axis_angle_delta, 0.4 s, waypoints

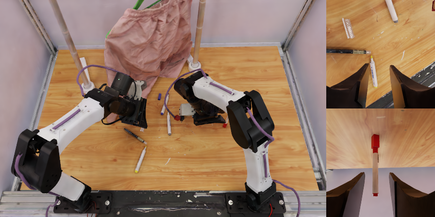R 309 -207 80, 1 -44 -90, 100 -1 2, 40. L 263 97 123, 25 -48 -84, -37 -85 38, 33. Camera -171 -9 979, 50 3 -86, 0 -100 -3

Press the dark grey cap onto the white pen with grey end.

right position: 1.8 4.3 3.1; rotation: 1.00 0.08 -0.06 9.6; gripper: 3.2
left position: -1.2 0.7 0.6; rotation: 0.59 0.24 0.77 10.3; gripper: 3.4
